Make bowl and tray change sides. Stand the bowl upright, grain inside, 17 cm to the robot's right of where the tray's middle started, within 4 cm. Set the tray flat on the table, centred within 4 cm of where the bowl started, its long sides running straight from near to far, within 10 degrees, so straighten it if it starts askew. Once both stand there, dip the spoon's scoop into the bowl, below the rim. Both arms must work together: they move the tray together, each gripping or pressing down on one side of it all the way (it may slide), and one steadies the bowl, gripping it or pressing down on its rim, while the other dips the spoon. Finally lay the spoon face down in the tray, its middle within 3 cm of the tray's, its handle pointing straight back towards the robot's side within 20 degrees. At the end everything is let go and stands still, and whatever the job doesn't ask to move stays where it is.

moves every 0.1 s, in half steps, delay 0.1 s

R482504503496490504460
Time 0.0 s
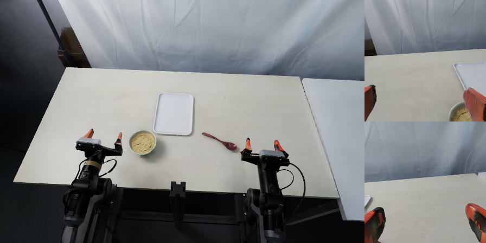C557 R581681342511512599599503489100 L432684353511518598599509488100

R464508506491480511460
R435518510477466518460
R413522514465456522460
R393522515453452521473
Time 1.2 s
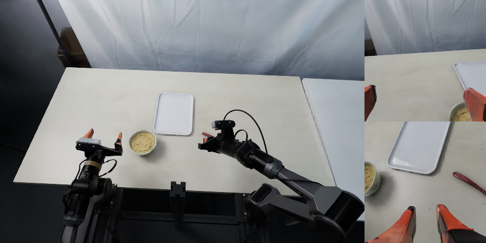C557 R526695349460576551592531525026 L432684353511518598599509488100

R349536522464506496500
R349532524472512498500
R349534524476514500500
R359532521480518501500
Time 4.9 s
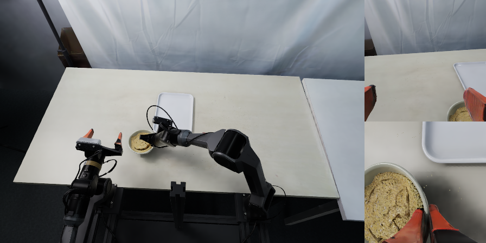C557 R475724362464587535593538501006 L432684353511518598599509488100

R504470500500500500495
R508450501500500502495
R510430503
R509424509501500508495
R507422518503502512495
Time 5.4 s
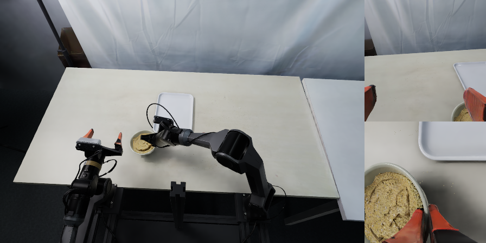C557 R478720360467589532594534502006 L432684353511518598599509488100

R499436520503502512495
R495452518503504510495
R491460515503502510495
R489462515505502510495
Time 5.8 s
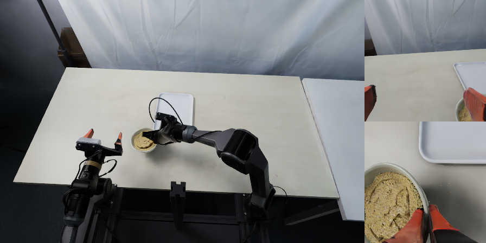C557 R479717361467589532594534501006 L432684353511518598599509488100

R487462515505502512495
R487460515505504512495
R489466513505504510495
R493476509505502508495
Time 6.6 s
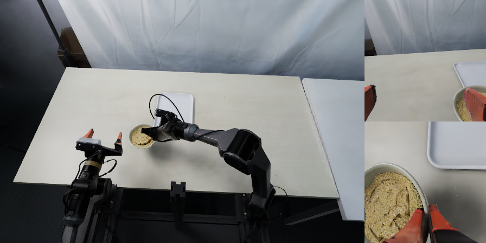C557 R478712363463586534592539501006 L432684353511518598599509488100

hold
hold
hold
hold
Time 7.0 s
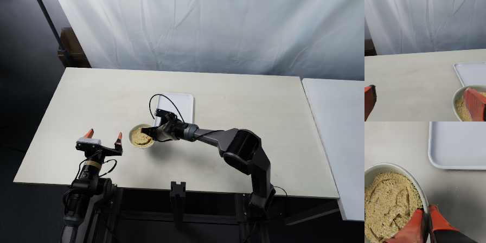C557 R478712363463586534592540501006 L432684353511518598599509488100

hold
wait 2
R519500513
R538500524
R573500545
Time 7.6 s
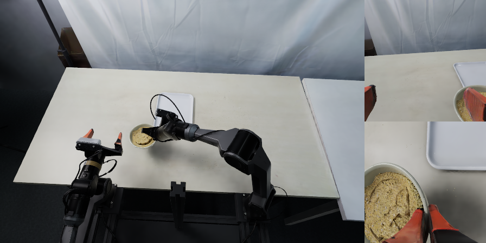C557 R480712365463586535592539502006 L432684353511518598599509488100

R596500558
R611500567500500498495
R615500571
R615500571 L504504504490502501460
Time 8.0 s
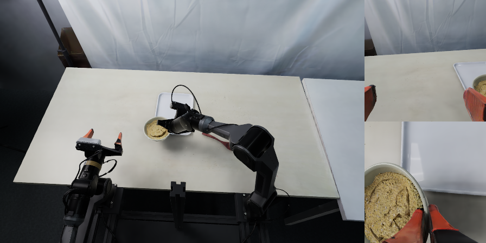C557 R498712376464587535592538500006 L432684353511518598599509488100

R617500568 L507506510480502499460
R617500566 L513512519464504498460
R616502562 L522516527452506499460
R616504559496496498495 L532522536442508496472
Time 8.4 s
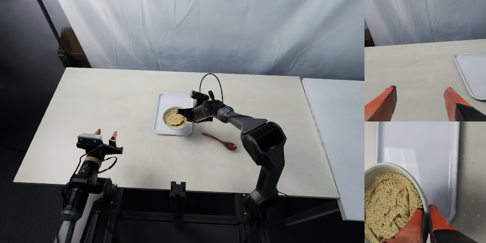C557 R519711389464586537592539500006 L433686356511535593599508485035

R614504561494494500495 L539528544433508494489
R612506563494494500495 L545534551429506491500
R610508563494494502495 L550538557429506489500
R600526558494496502495 L558544564429506487500
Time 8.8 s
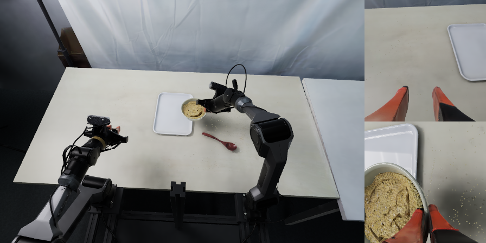C557 R540711401465586537593538501006 L439691364516568572598498481025

R590546552494496502495 L563546568429506485500
R552562531492496505495 L569550576431506481500
R521568511492494505495 L575554581430506475500
R496556498494494506495 L580558587434506468500
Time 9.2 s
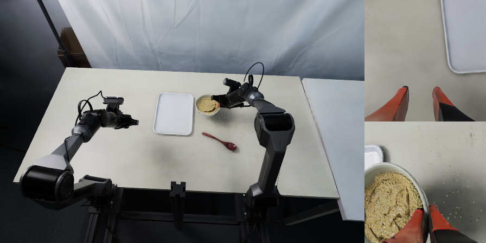C557 R553719409465587536593537501006 L450700378525589538596481482025

R488542497496496506495 L582558591438506464500
R490526495496498506495 L580552585447506461500
R492516495494500504495 L575546579455506461500
R491512493494500504495 L560534558468506466500
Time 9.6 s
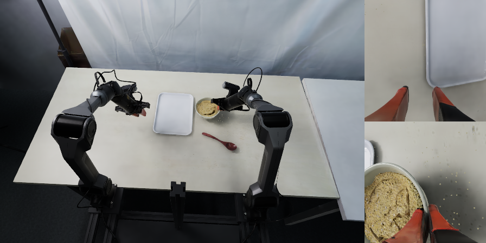C557 R553723409464586536593538503006 L461710395543590509590458490025

R491510493494500504495 L547524543476506474500
R491510493494500504495 L529510520487506483500
R491510493494500504495 L516502507493504490500
R491508493494500504495 L510496499496502494500
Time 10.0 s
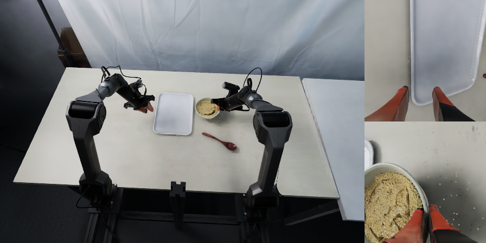C557 R553723409464586535593538502006 L466714400551586500586449492025

R492506495 L506496498
R494502494 L506496498
R494500496 L506498498
R496500498 L506498498
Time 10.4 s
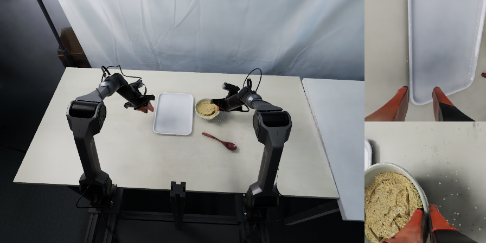C557 R553724409463586535592539501006 L467713400552585499585448492025

hold
hold
hold
hold
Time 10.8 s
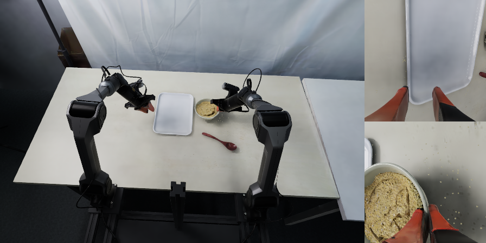C557 R552724408463586534592539501006 L467713400553585499585447493025

R500498500502498500519
R500498500502498500519
R500500500500498500513
hold
R502502498
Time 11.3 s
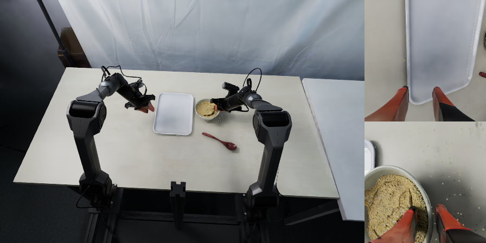C557 R552723409462586535591540501023 L467713400553585499585447493025

R504504496
R504504496
R510486495498498500500
R516468497494500500500
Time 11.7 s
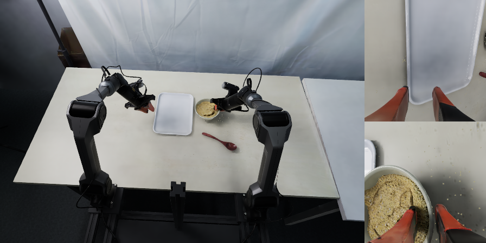C557 R552723409462586534592540502023 L467713400553585499585447492025

R505438490490500505500
R493416480486502507500
R451440453483500509500
R413472430479500511500
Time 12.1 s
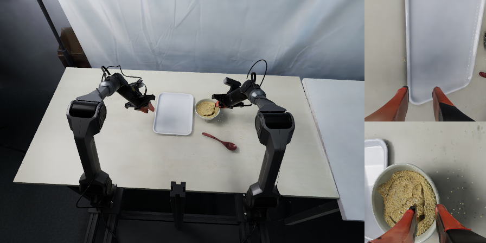C557 R551712406459586529590543500023 L467713400553585499585447492025

R388502415477498512500
R376516406475498512500
R384516413477500512500
R395512423481502511500
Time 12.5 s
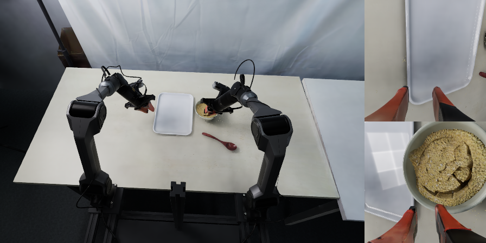C557 R532713391454587516588547497023 L467713400553585499585447492025

R418508441485502509500
R439504460489504509500
R467502480494506504500
R484502493498506502500
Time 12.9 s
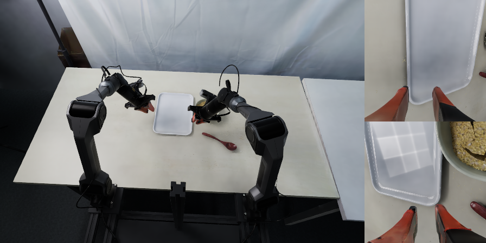C557 R521713383450586509586550495023 L467713400553585499585447492025

R494502498
hold
hold
hold
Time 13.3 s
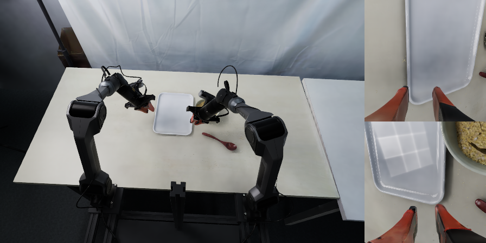C557 R520713383450586509586550494023 L467713400553585499585447492025

hold
hold
hold
hold
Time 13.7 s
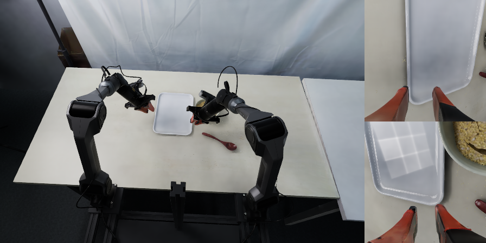C557 R520713383450586510586551492023 L467713400553585499585447492025

R504520502504502500500 L501520508
R508540505508504499500 L501540514
R503566510514504499500 L509566521504498500500
R497582514516506497500 L516582529506498500500
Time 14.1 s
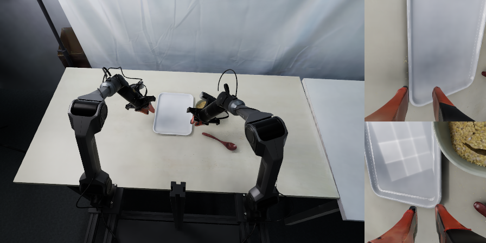C557 R521718383450585515586551492023 L468719401553585497584447493025

R491576515512504497500 L518570523506496502500
R487558511506500498500 L523556511
R487538509 L520536503
R488530507 L516528501
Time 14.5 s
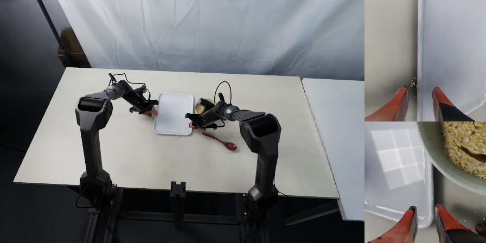C557 R519728385451585520586551493023 L471728404553585500584447492025

R492528507 L510526499
R492526507 L508526497
R495518508 L504520498
R496510506 L502512498
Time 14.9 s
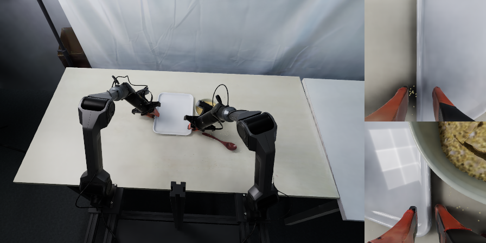C557 R518731385452585520586550492023 L472731404553585500584447492025

R498506506502498500494 L502508496500500500494
R498504506502498500494 L502508496500500500494
R498504504500498500489 L500506496500500500489
R498504504500498498490 L500504498500500502490
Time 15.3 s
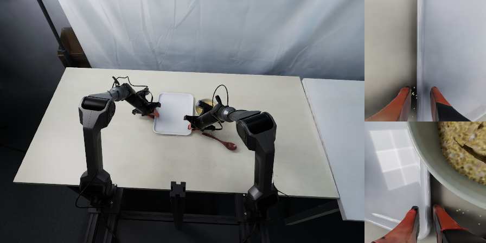C557 R518731385452585520586551492014 L472732404554584500584447492015

R498504502500498498492 L500504498500500502492
R500502500500498500495 L500502500500500500494
R500502500500498500495 L500502498500500500495
R500502500500498500495 L500502498500500500495
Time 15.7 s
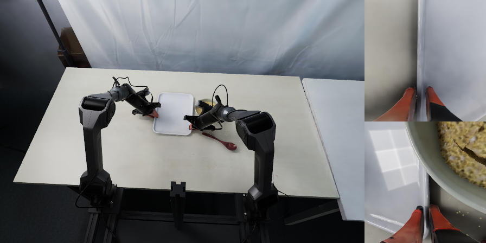C557 R518732386452585520586550492008 L472732404553584501584447493008

R498502500500498500495 L500502498500502500495
R500502500500498500504 L500502498500502500504
hold
hold
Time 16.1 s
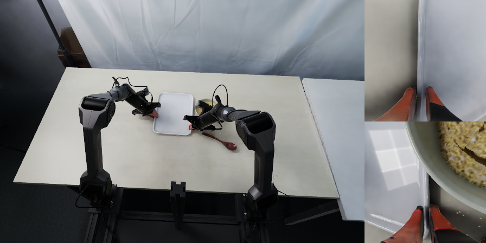C557 R518732386452585520586550493008 L472732404554584501584447493008

hold
R490498503 L510498495
R484494505 L518494493
R484488501 L513488489
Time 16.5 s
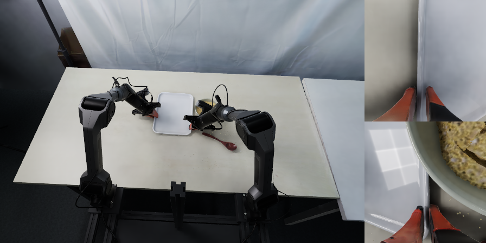C557 R518732386452585520586550493008 L472732404553585502584447493009

R482482495 L511482483
R475460482502502500500 L502458472502504500500
R468436470504502502500 L495434460
R448430445506502504500 L478430437502506498500
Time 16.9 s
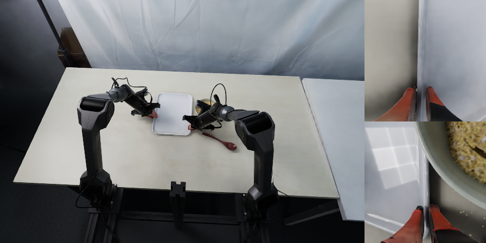C557 R516730384453587519587548494008 L470730402552586503586449494009

R435434432506502504500 L463436422502504496500
R425454419506502504500 L452458407500504496500
R420468415504502504500 L450474403500504496500
R422474417506502506500 L450482405502504494500
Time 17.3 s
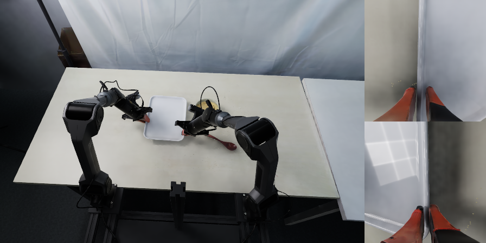C557 R506725370454587518588548494008 L460724388550586503586450493009

R423474419508502505500 L450482407502504494500
R423474423508504505500 L450482409501504492500
R423472423508504505500 L450482411501504492500
R423472423508504505500 L450484409499504492500
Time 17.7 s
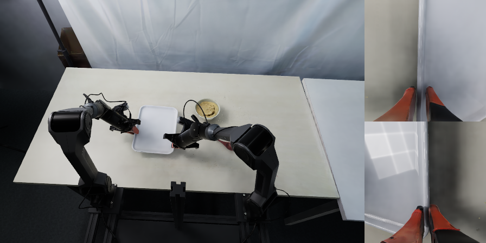C557 R494726355455588517588547493008 L448724373550586504586450492009

R423472423509504507500 L450484407499502492500
R432492434507504508500 L458504417495502492500
R438510448507502510500 L467524430493502492500
R460514475507502510500 L481528457496502494500
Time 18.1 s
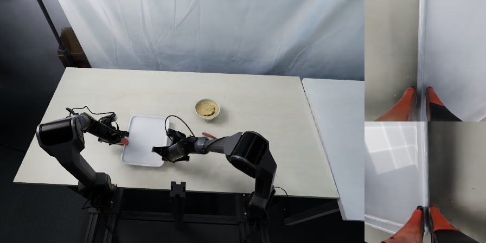C557 R485728341456588517589545493007 L439726360551586504586450492008

R478514493507502510500 L492528476496502494500
R488508507507502510500 L501524490496500494500
R491504513509502509500 L502520498496498494500
R497502512509500507500 L502512498496500494500
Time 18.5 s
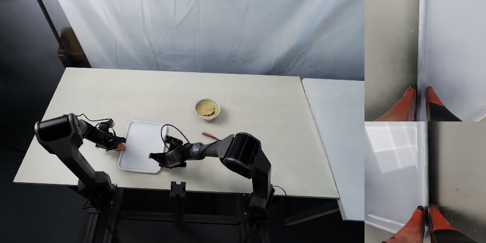C557 R483731339454587517587548492006 L437731358551586503586450491008

R503500510508500503500 L502506498496500494500
R503502510506500502500 L504502496496500494500
R503502510506502500500 L504502496496498494500
R505500510506502500500 L504502496496498496500
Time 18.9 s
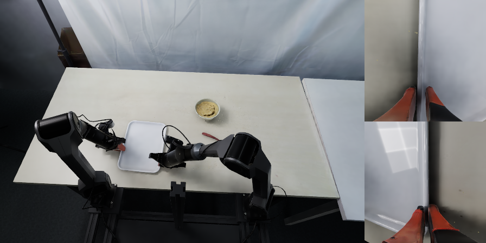C557 R482731339452586517587550492006 L436732358552586503585449491008

R503500510506502500500 L504502496496498496500
R503502510506502500500 L504502496496498496500
R503502510 L504502496496498496500
R505502510 L504502496496498496500
